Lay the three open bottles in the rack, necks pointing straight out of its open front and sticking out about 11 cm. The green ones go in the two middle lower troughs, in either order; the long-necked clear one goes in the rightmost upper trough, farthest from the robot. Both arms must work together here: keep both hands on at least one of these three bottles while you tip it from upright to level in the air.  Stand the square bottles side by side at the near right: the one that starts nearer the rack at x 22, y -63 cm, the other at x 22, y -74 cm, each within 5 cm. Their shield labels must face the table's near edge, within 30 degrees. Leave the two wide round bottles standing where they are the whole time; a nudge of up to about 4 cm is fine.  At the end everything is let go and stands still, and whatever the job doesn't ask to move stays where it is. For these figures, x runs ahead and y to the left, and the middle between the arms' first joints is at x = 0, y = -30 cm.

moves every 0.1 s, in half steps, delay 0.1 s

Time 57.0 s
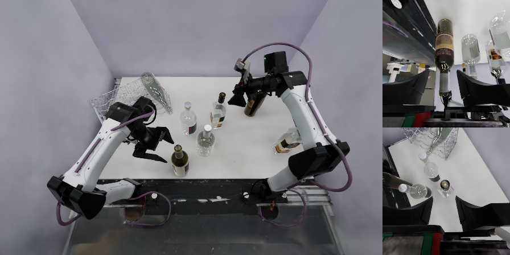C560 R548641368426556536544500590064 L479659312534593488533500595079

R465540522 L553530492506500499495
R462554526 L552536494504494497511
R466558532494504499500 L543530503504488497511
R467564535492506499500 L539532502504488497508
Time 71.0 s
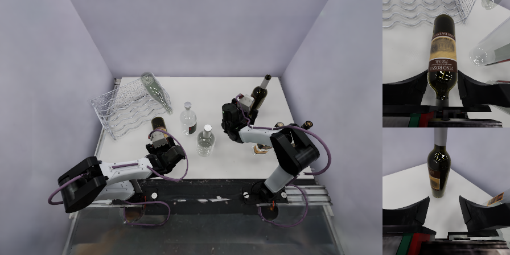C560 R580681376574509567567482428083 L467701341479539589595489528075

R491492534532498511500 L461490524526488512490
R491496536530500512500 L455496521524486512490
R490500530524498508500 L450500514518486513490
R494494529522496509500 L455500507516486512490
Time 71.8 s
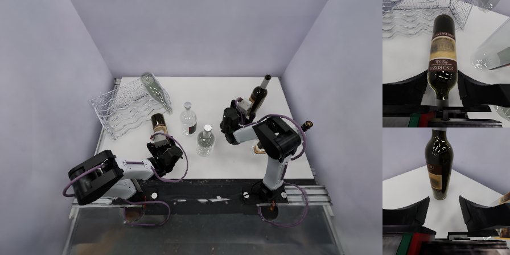C560 R582687380577504564564489424083 L466702345478530593596492526075

R491490532517492507500 L458502501511486506490
R489486532517490507500 L459500498509486507490
R487480530518490509500 L461500498509486505490
R485474531518488509500 L461498496509486505490
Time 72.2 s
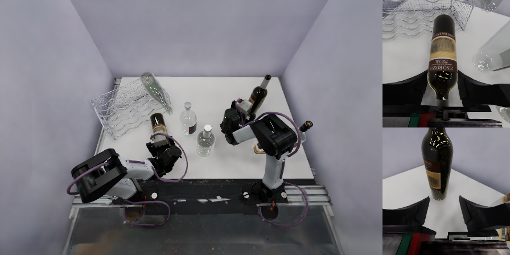C560 R583689380578503563563488423083 L465703346477529593596493526075

R482472529518488509500 L463498496509486505490
R480472529518488509500 L463500494509488505490
R480472529518488509500 L463500494509488505490
R480472529518488509500 L465498495507488505490
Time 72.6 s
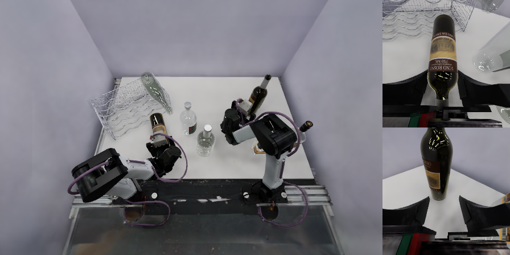C560 R583689381577503563563489423083 L463703345476528593596493527075

R482474527515488508500 L475494498507490503490
R485478523513492506500 L490492502504494499490
R492486513509494503500 L498496498
R497494507
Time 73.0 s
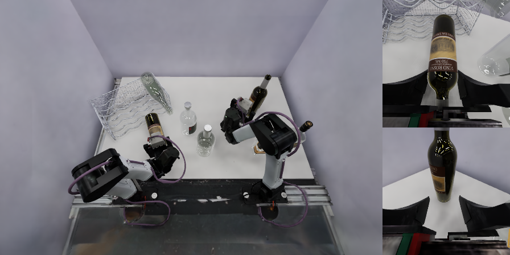C560 R581686384575502567567496426083 L460702346471524593595493531075

hold
R502504498
R502506498
R501508496
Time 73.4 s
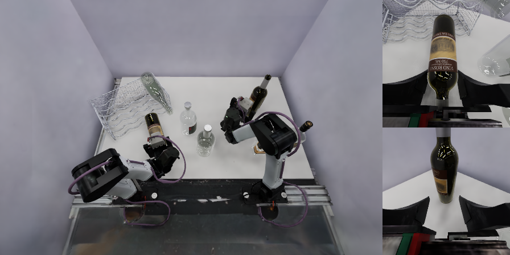C560 R581685384574501568568498426083 L460702346471524592595493532075

R502506498
R502506498
R502504498
R502504498 L502502500
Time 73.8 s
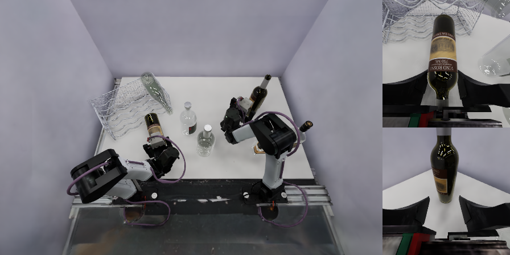C560 R581686384574501568568497426083 L460702345471525592595494532075

R502502498
hold
L504502501
L504502501
R518508522500498502500 L504502501
R533516545503494504500 L504502501
R531516546503492504500 L504502501
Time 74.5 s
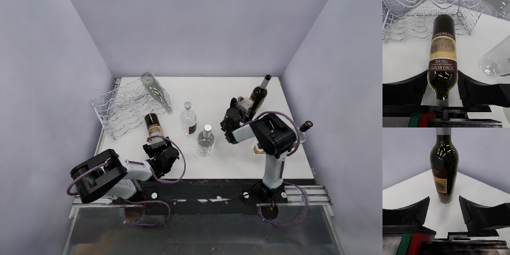C560 R582686385574501567567497426083 L460702345470525592595494532075

R532516552503492504500 L503508508498500502490
R524512549500490502500 L502512512497496505490
R522510551503490504500 L500516514495496507490
R516508538503492504500 L500510514495496507490
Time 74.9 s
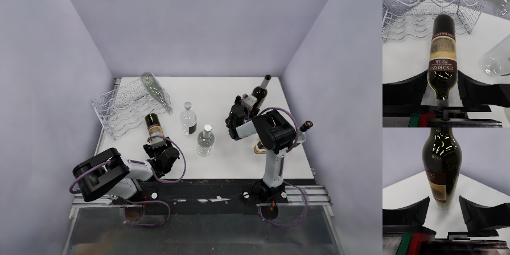C560 R590689391574502567567495426083 L460703345470525592595494532075

R513506530503494504500 L501504520497494505490
R508502527503494504500 L501504522495494505490
R511498529505496503500 L502504524495492505490
R514500526505496503500 L504504524495494505490
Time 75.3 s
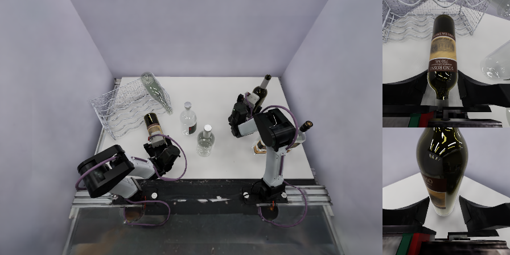C560 R594691395574503567567494426083 L459703348467525591593495536075

R507500519505496503500 L505504517495496505490
R500496516505496503500 L503504518495496505490
R498492512507498503500 L501504520495496505490
R502490512507500505500 L502504524495494505490
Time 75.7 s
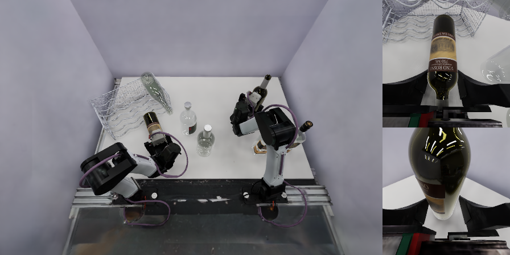C560 R596692396574503567567494426083 L459703350465525590592495538075

R504490512509500505500 L502504526497494505490
R504490512509500505500 L503504522497496505490
R500490510507500505500 L504504516495498505490
R500490510507500503500 L504504510495498505490
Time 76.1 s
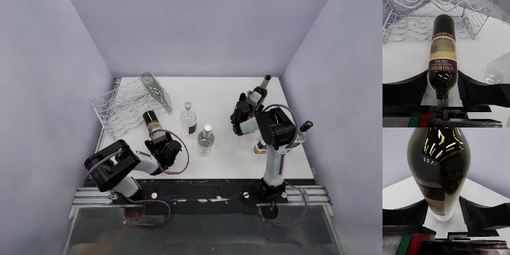C560 R597691397574503567567494426084 L459703352462525589591494540075

R499492508507498503500 L504504510495500505490
R497492509507498503500 L503504508495500505490
R497492507507498503500 L503504508495500505490
R497492507507498503500 L503504508495500505490
